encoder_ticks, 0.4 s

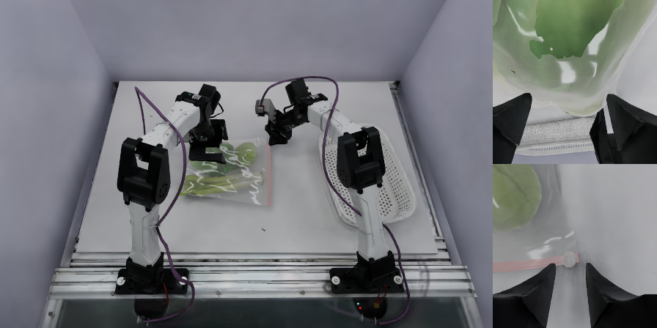R joints 19 137 113 -44 -38 -55, 472 -50 49, 7 69 -72, 99 -12 -1, 34. L joints -20 119 101 -66 4 -107, 395 114 97, 7 -11 -99, 100 -4 7, 84. Camera -165 38 972, 50 0 -87, 0 -100 0
2263,3603,3332,1553,1612,1419,34,1824,3404,3192,1301,2099,827,84

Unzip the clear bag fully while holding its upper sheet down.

2229,3554,3310,1511,1583,1433,40,1819,3415,3195,1269,2070,830,84
